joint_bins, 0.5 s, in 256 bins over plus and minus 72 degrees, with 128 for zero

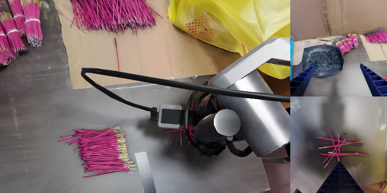R joints -77 -39 100 -114 -61 68 -50, 220 -99 20, 0 -1 -100, 89 -46 0, 0. L joints 24 36 28 -142 55 58 97, 352 328 237, 81 -20 -56, -26 -97 -3, 103. Camera 226 141 715, 13 -21 -97, -37 -92 15

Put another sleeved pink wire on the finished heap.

123 124 125 124 122 131 126 0 128 128 128 128 128 128 128 255
